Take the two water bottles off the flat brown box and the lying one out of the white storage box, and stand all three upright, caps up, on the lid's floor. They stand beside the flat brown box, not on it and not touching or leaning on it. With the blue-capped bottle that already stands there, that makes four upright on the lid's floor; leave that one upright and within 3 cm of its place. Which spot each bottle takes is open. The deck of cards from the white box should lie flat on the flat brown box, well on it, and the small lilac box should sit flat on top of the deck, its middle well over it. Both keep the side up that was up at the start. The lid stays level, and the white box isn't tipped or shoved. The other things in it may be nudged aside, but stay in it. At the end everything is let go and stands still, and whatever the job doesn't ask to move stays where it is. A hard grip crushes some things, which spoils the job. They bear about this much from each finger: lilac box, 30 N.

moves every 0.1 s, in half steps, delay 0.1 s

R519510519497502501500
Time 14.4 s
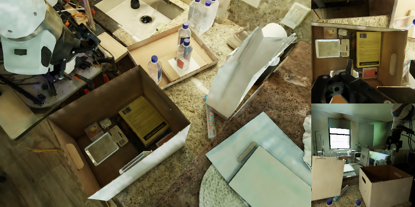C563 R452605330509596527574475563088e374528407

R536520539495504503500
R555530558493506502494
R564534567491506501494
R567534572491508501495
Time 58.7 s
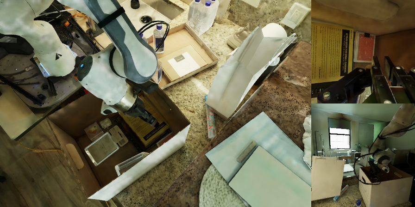C563 R499676317553584487559453435015e420539380

R487560456498518506512
R488580439499520508512
R492588430499520510510
R495590425497520509512
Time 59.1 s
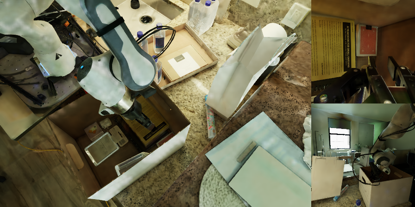C563 R496681314551585483555454430027e423541378

R500584429497520509511
R502574435495518509509
R504562442496514507500
R506552451496510507500
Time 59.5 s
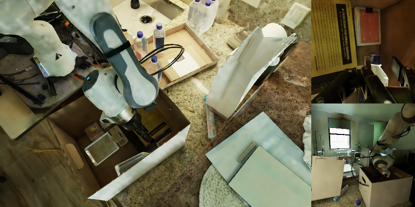C563 R494691307546586479549455425039e429548373

R507540460496508505500
R507534466496506505500
R508530469496506505500
R506530470496506505500
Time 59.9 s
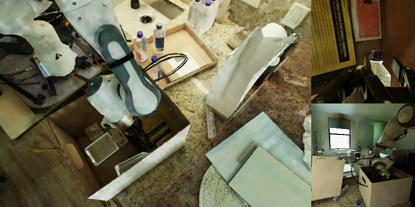C563 R494695304544587477547456423039e433551370

R506530470496506505500
R504532470496506505500
R504532470496506505500
R504526474496504505500
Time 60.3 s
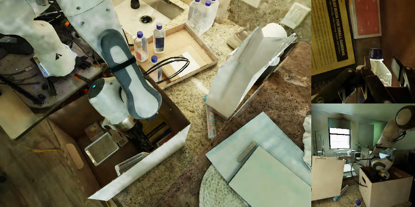C563 R493697302542587475545456422039e434553369

R506522477
R506518481
R508514482
R508514484
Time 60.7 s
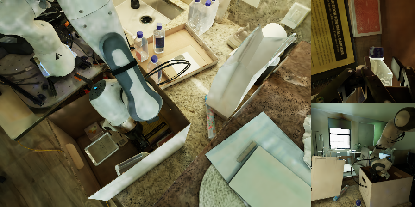C563 R493698301541587475545456422039e435555369

R508514484
R504514487
R503512491
R502508494
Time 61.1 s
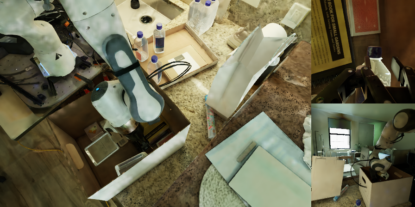C563 R494699299540588474546456423039e437556369

hold
hold
R499496502
R499496502
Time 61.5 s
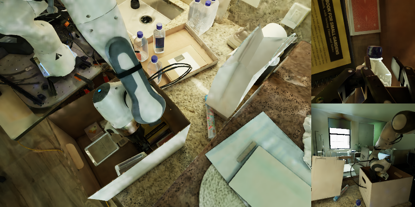C563 R494700298540588473545456423039e438557369

R499496504
R499496504
R499496504
R499496504
R499496504
R499496504
R499496504
R499496504
R497496501
R497496501
R497496503
R497498503
hold
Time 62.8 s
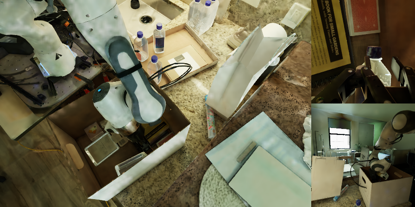C563 R494700299540588473545456422039e438557369

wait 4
R508518494
R516534490504500499500
R521550486
R529562482
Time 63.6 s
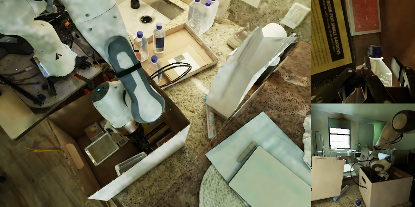C563 R494700299540588473544456422039e438557369

R529558482
R527556482
R527550482
R527544483
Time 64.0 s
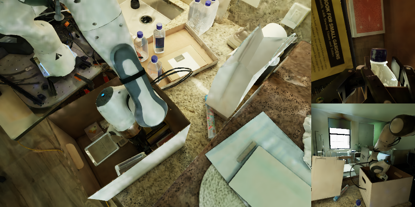C563 R495706298539588474545457421039e441561367

R527540483
R524538485
R524538485
R521540486
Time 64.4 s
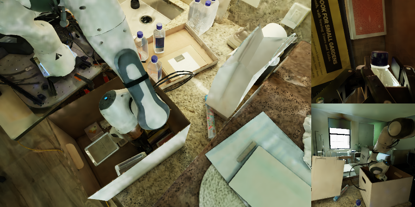C563 R497709297539588474545457422039e443564366

R521540486
R519534487501498498495
R518530489501498498495
R516524489
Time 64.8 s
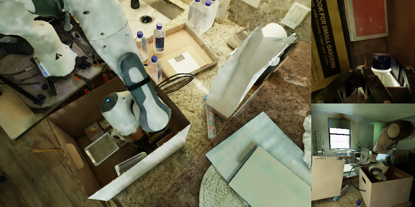C563 R498711296539588474545457422036e444566366

R516522490
R514520490
R513520492
R511520493
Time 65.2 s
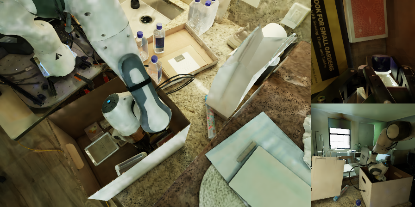C563 R499712296539588474545457422034e444567365

R506516494
R503516497
R503516499
R503516499
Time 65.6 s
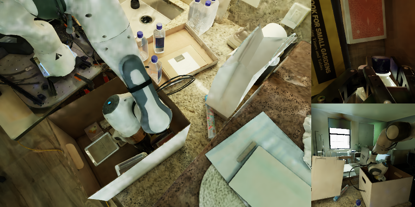C563 R499712295540588474545457422034e444568365

R503516499
R503512499
R500508500
R500508500503500499481
R500508500503500499481
R500508500502500501483
R500506500500498500485
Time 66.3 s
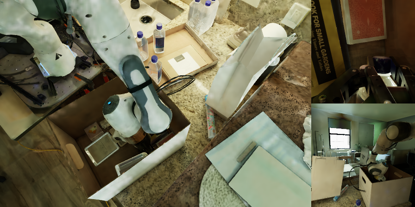C563 R499712295540588474545457422030e444568365

R498506499500498500485
R498506499500498500485
R498506499
R498504499
R498504499
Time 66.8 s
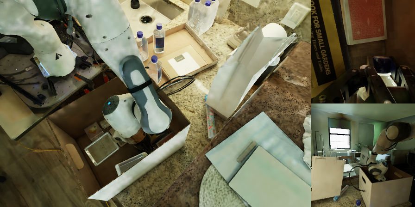C563 R500712295540588475545457422030e444567365

R498504499
R498504499
R498504499
R498504499
R498504499
R498504499
R498504499
R498504499
R498504499
R493480508
R486458516
R482426530
R477396545501496498490
R482362568503492492490
R488338589502490486490
R487366578504492489490
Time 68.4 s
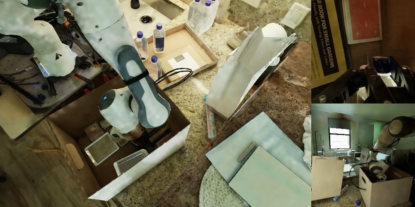C563 R499704299542587476546456423030e440561368

R488362589503488484490
R489360597506484481490
R492348609505480478490
R488376587504484482490
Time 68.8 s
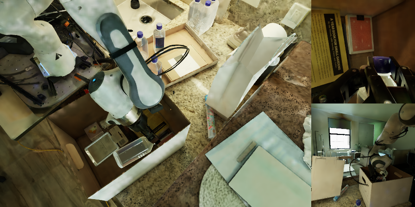C563 R500687308550584479547454425030e430548374

R485368590504484482490
R486364594504484480490
R488350606505482478490
R485380585504486482490
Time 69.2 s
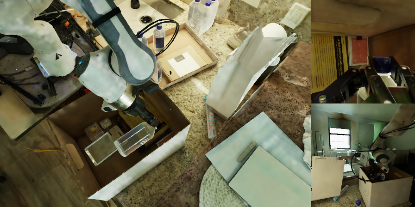C563 R502671318558580485549451428030e418537382

R482374587504486482490
R482370593504484480490
R485356603505482478490
R483386585503486484490
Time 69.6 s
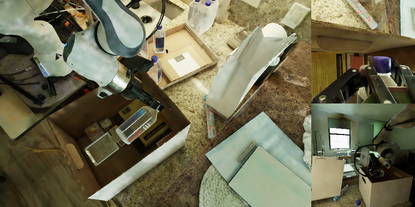C563 R504652330567574493550447431030e402530392

R481380589504486482490
R486380601506482481490
R492372615509478480490
R499374632513474479490
